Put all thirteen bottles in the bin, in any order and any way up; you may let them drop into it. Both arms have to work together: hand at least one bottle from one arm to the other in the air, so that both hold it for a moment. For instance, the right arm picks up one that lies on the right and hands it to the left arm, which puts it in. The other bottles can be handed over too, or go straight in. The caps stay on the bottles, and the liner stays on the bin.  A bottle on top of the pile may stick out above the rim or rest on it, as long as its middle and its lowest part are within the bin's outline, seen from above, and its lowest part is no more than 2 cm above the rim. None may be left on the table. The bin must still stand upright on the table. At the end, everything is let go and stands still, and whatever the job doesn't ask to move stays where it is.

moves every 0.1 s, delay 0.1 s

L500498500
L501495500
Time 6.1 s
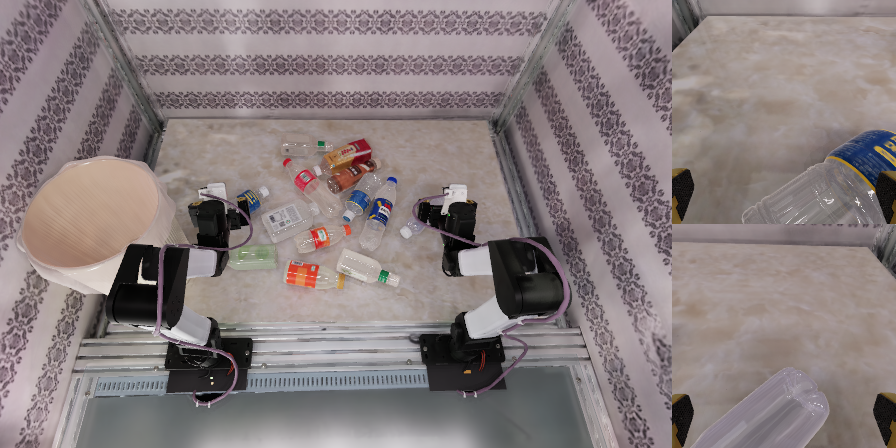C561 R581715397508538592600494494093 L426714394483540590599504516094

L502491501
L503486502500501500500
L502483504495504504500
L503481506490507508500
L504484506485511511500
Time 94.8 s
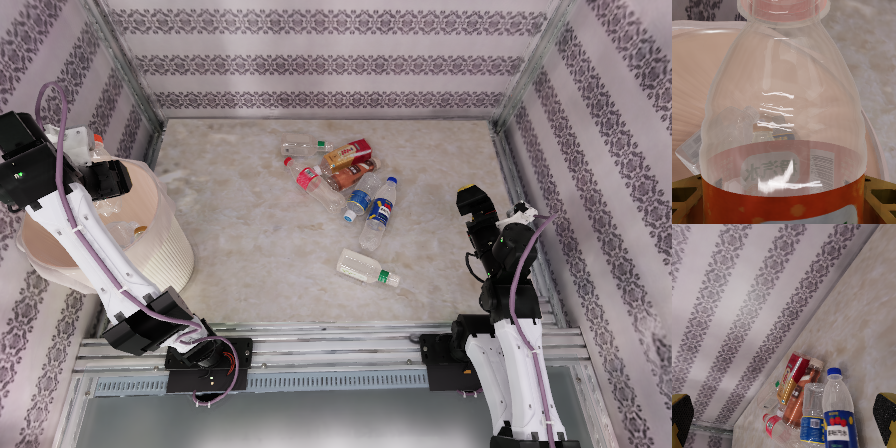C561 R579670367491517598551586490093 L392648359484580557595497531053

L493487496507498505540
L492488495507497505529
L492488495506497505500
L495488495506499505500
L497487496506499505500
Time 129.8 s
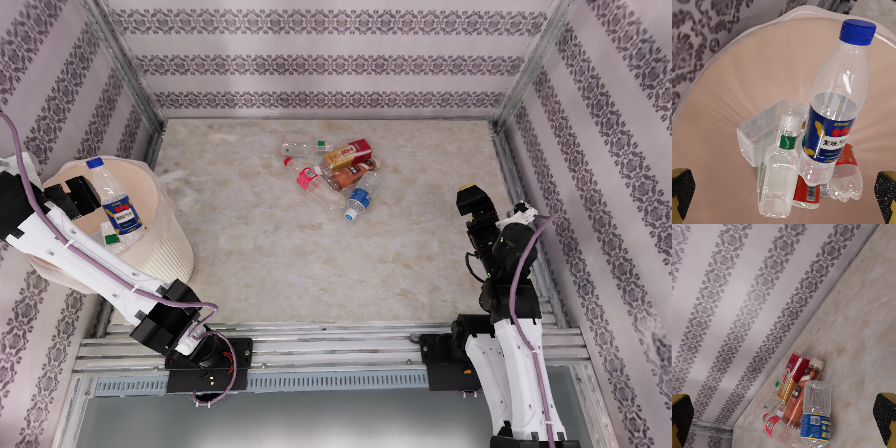C561 R579670367491517598551586490093 L377646345469576557586497551092

L534496525505505495489
L533497526505504494493
L534498526503504492500
L536498525503504492500
L536497523502504491500
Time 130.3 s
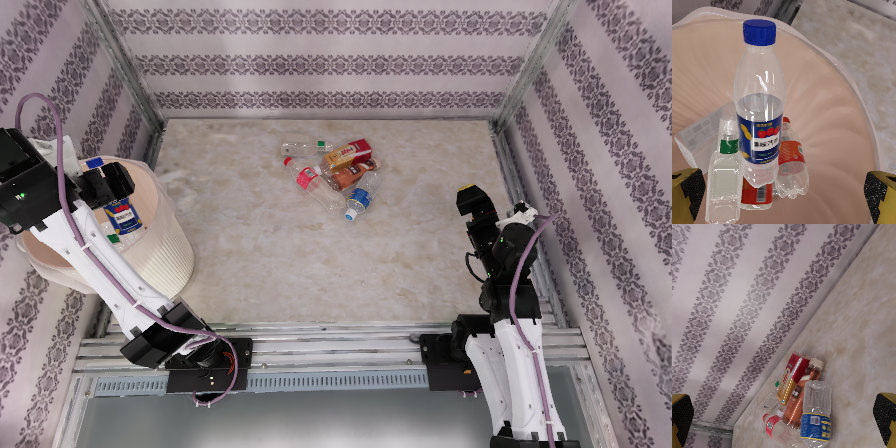C561 R579670367491517598551586490093 L393646355482576562591488541082

L536497523502504491500
L536496523501503491500
L536498524500503491500
L536499525499503491500
L536500524498502491500
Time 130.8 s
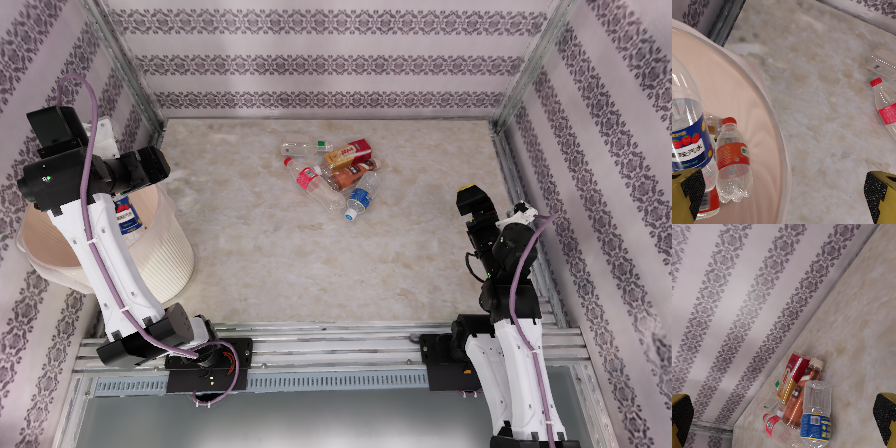C561 R579670367491517598551586490093 L409645364496577564593479531082

L535499524498501491500
L536500524497500491500
L536502524496500491500
L536508523495499492500
L535513523494498492500
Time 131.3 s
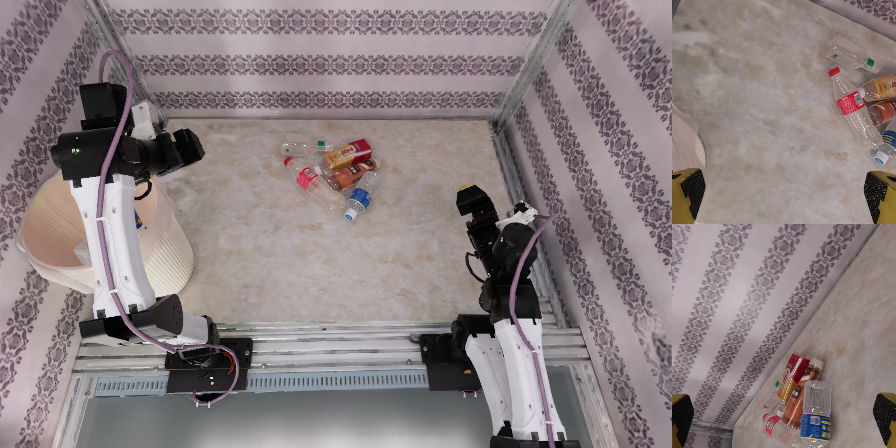C561 R579670367491517598551586490093 L425646374510578561592469525082

L533518522493496493500
L532522524493495493500
L530526525493493494500
L529529526493492495500
L528532527493491496500
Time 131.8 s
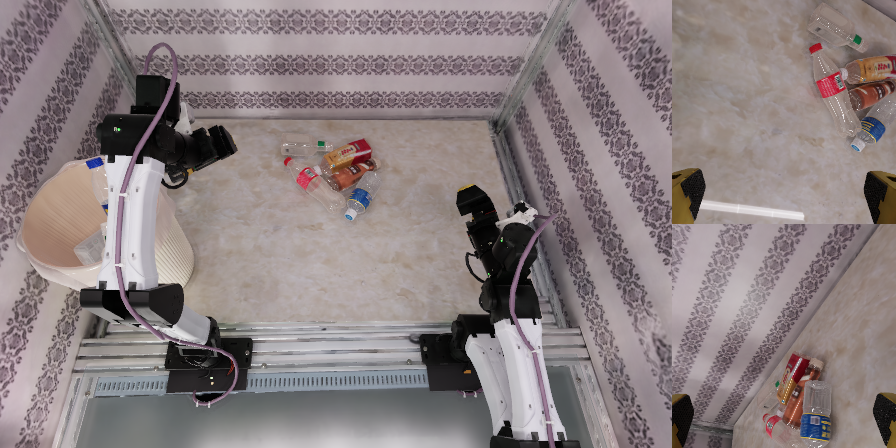C561 R579670367491517598551586490093 L438652379516584552589465529082

L528533528493491497500
L529533528493490497500
L529532528493490498500
L529534527493489498500
L529534527493489499500
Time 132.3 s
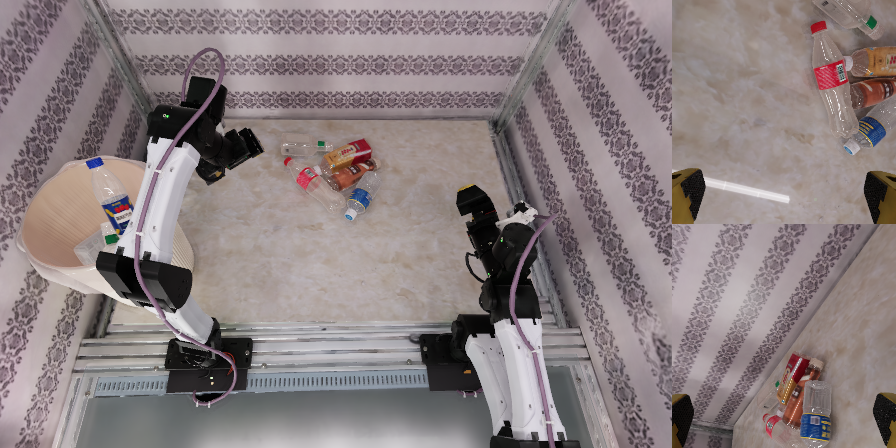C561 R579670367491517598551586490093 L450666386516590541585467542082

L529532526494489499500
L530532526496488500500
L532529527498488500500
L532526527499488500500
L532527528500487499500
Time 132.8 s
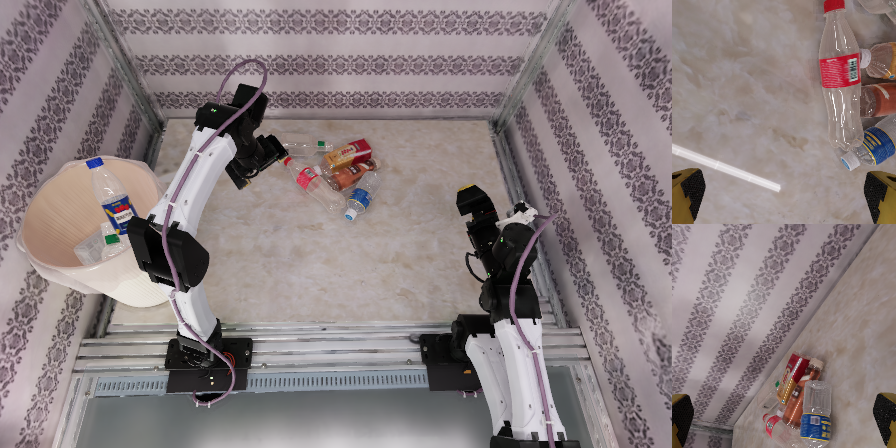C561 R579670367491517598551586490093 L461680393511595531579473555082

L531528527501487499500
L531529526501487500500
L532529526501487500500
L533530527502486500500
L532531525502486500500
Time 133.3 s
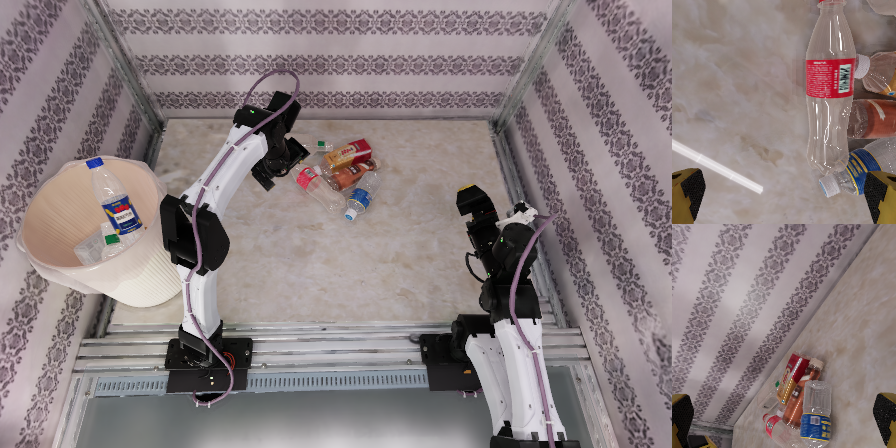C561 R579670367491517598551586490093 L473692400508596528571475566082

L530531523502486500500
L527528522502487500500
L520521518502490501500
L516518515502491501500
L513516512502492501500
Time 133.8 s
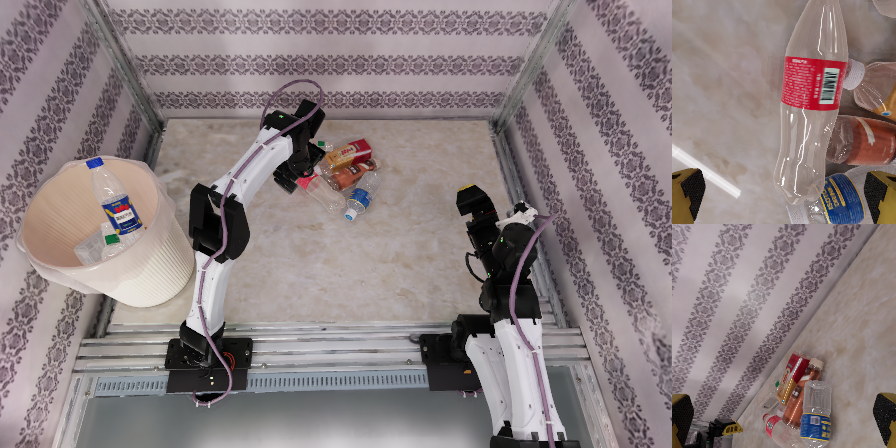C561 R579670367491517598551586490093 L482702406504596528561476575082

L510513509502495502500
L511515509502496502500
L511515509502496502500
L511516509502496502500
L509514507501497502500
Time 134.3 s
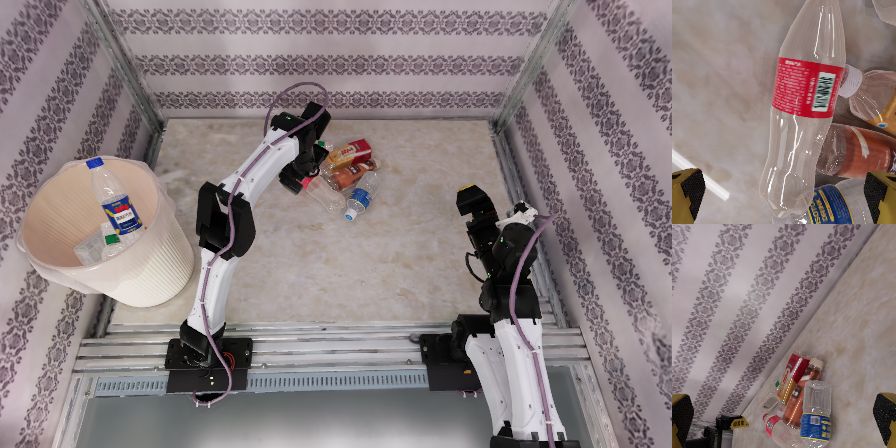C561 R579670367491517598551586490093 L484705408503596528557475578082

L509513507501497502500
L509513507502498502500
L509515506501498502500
L509516506
L508516505
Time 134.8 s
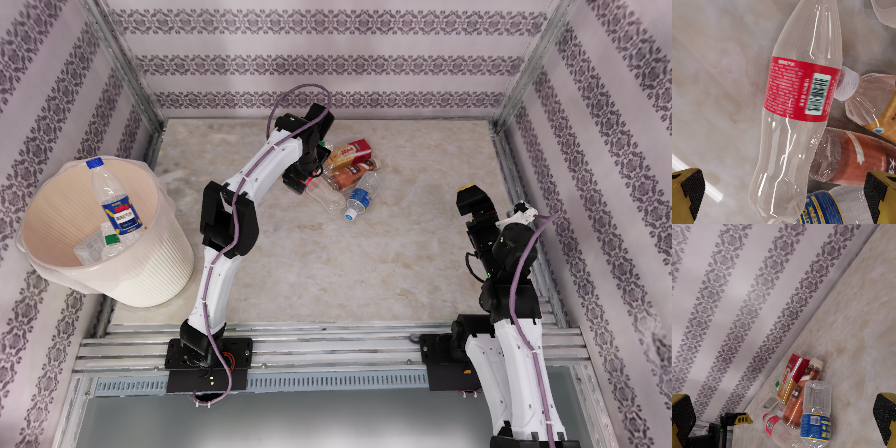C561 R579670367491517598551586490093 L485707410502596529554475580082

L507513505
L507509504
L507508504
L507508504
L507508504
L505508502
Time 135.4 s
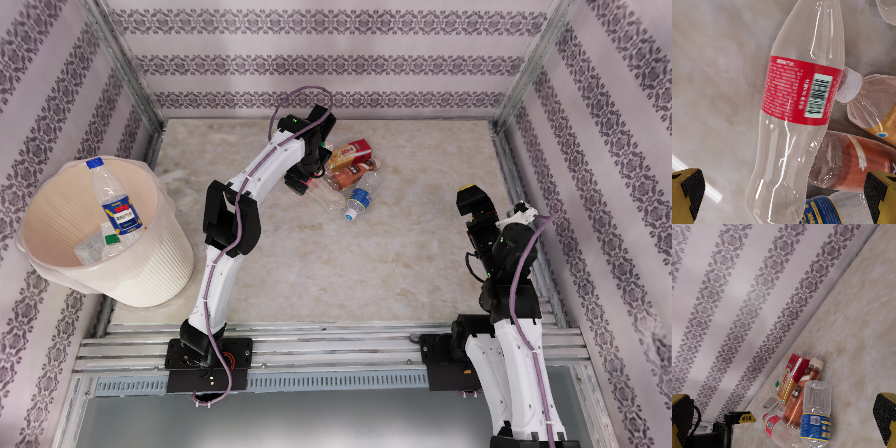C561 R579670367491517598551586490093 L486709410501596528554475581082

L502505502
L500501502
hold
hold
hold
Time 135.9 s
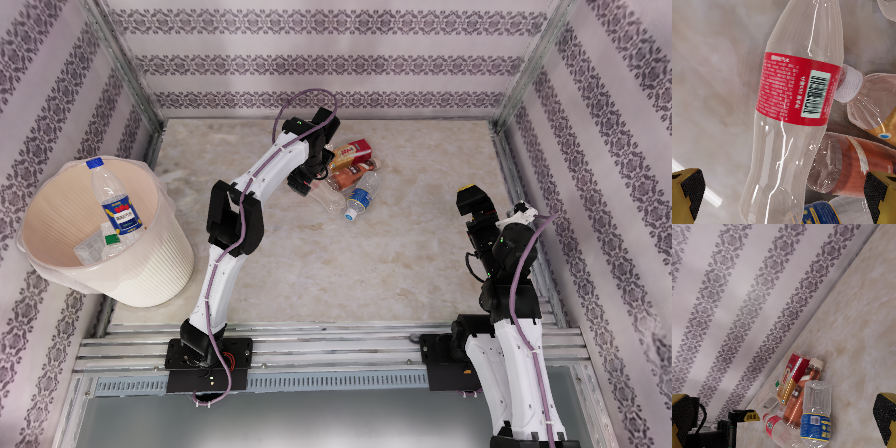C561 R579670367491517598551586490093 L487711411500596529554476580082

hold
L500505503500502500500
L499509505500505500500
L499518510500510500500
L500527512499516500500
L500540512498517500500
L501549511497517500500
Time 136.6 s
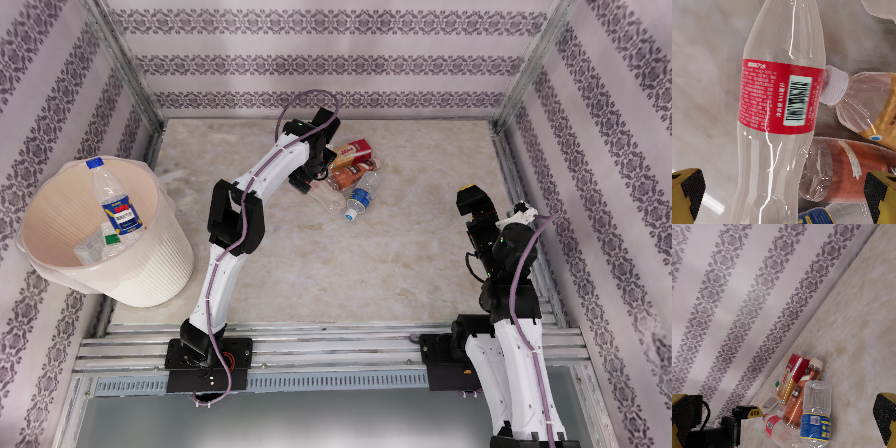C561 R579670367491517598551586490093 L488714414502595532560474575082

L504548509497513499500
L507542508498509498500
L507531505498506497500
L505523503498505497500
L503515500498504497460
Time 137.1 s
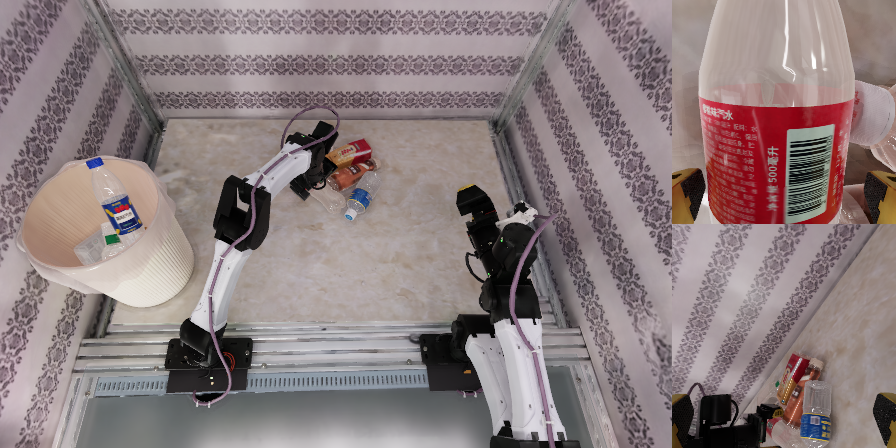C561 R579670367491517598551586490093 L489729418503595530568476569082

L501511497497503498460
L500509496497503498472
L500509495497503498476
L500509495497503498476
L499509495496503498476
